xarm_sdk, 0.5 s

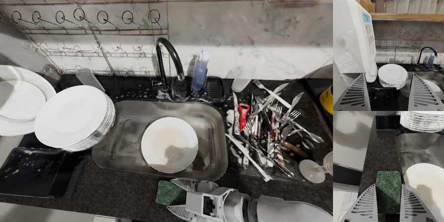R 390 -126 184, 6 67 -74, 100 -8 1, 65. L 271 335 554, 93 0 -36, 1 -100 1, 119. Camera 406 -132 717, 49 9 -87, 9 -99 -6
right.set_servo_cartesian([390.2, -126.3, 184.0, 179.5, -42.0, 85.7])
right.set_gripper_position(463)
left.set_servo_cartesian([270.9, 334.7, 554.4, 178.2, -69.2, 2.1])
left.set_gripper_position(843)

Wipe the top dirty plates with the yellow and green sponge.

right.set_servo_cartesian([391.1, -126.0, 212.7, 179.5, -42.1, 85.7])
right.set_gripper_position(422)
left.set_servo_cartesian([292.7, 321.4, 540.1, 183.8, -68.2, -10.4])
left.set_gripper_position(401)
